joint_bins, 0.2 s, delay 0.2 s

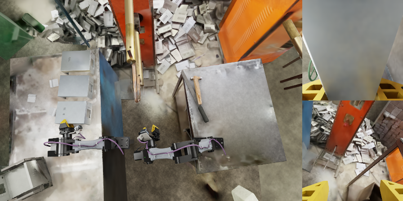R joints 100 123 78 -54 69 74, 95 68 73, 93 9 -35, 24 -88 41, 56. L joints 94 126 33 70 84 108, 142 628 45, 99 16 -4, -2 -10 -99, 34. Camera 23 -6 1257, 21 5 -98, 0 -100 -5

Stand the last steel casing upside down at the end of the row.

128 128 128 128 128 128 153 128 127 128 126 129 129 0
